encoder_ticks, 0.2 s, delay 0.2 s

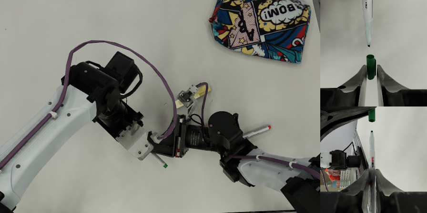R joints 35 105 29 57 -41 60, 227 21 86, 21 95 -23, 25 -27 -93, 9. L joints -33 110 88 -73 14 103, 291 105 89, -19 -17 -97, -70 72 1, 13. Camera 143 0 758, 27 -1 -96, -4 -100 -1
2447,3238,2380,2698,1586,2729,9,1674,3297,3052,1222,2205,3218,13

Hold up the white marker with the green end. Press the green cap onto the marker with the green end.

2446,3238,2378,2694,1586,2728,0,1641,3292,3045,1228,2202,3213,0
